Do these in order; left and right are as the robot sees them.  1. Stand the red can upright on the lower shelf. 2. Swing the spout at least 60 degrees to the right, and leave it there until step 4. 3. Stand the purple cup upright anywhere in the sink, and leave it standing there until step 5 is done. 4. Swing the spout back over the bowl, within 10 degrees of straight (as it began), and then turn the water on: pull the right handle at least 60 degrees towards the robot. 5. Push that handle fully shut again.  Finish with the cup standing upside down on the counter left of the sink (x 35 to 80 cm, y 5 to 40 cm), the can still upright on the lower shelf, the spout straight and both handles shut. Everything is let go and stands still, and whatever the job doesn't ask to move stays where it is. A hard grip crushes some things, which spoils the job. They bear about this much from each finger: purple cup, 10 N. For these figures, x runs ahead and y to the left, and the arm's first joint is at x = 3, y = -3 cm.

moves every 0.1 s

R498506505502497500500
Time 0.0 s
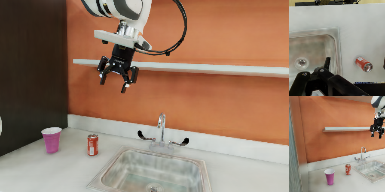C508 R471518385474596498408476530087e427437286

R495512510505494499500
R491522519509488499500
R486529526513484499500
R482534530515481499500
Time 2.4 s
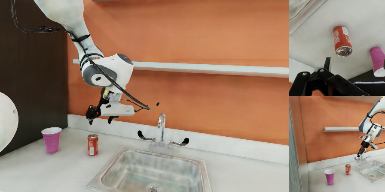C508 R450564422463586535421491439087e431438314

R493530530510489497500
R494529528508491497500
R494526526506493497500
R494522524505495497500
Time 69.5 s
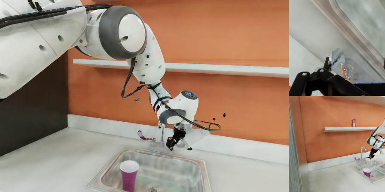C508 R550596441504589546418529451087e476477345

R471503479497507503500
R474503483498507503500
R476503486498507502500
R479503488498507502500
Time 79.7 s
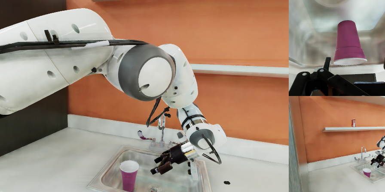C508 R514608410423562518475497403087e492495335

R494498501504497504500
R495496501504497503500
R496495502504498503500
R496494502504498502500
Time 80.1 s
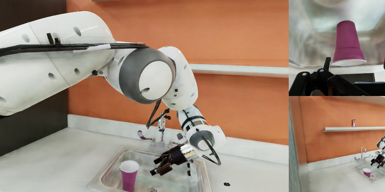C508 R514608410423561518476497403087e492496335

R496494502504498502500
R496494502504498502500
R497495501503499502500
R498497500
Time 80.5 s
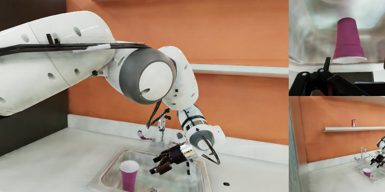C508 R513607410422560518477499403087e492496334

hold
hold
hold
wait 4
R496509502501500504500
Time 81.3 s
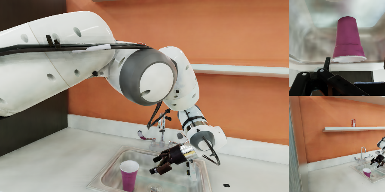C508 R512607410421559519477500403087e493497334

R491518504502500508500
R485529508503500514500
R482539512505501518500
R485536513505502516500
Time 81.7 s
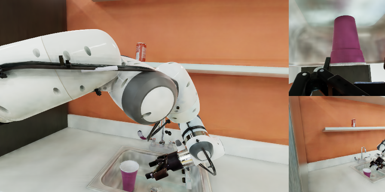C508 R508612410415551517479498402087e495505335

R481534516505503514500
R477529518505503511500
R482517517504502507500
R477512517503502504500
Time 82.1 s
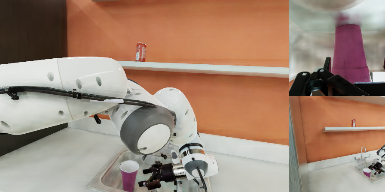C508 R499624412410539519479499402087e495520336

R475509516502502502500
R478507515
R476508512
R477508509e500489500
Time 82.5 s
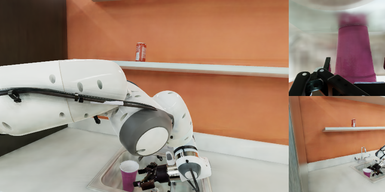C508 R494626415409537519479499402087e494521337

R478507507e501488499
R482505504
R485503500
R488502498
